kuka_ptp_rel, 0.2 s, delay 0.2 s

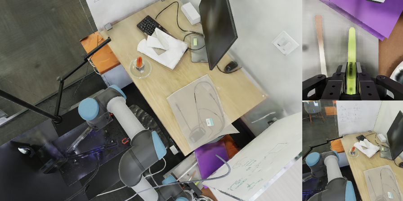R joints -271 -25 80 -151 -64 -97, 226 -736 -108, 43 -9 -90, 9 -99 15, 10. Camera 104 -432 1309, 19 24 -95, 79 -61 0

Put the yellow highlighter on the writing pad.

GRIP(23.5)
